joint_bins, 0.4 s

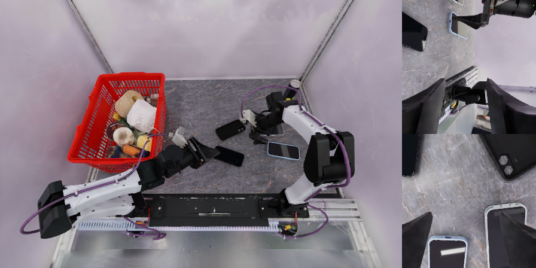R joints 6 97 68 -51 -29 -75, 322 -213 83, 11 50 -86, 99 -11 6, 83. L joints -61 57 31 7 -10 -77, 171 -6 204, 61 -73 -31, -1 -40 92, 48. Camera -109 17 851, 49 3 -87, 1 -100 -3

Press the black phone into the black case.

157 107 101 159 136 173 254 128 128 128 128 128 128 146
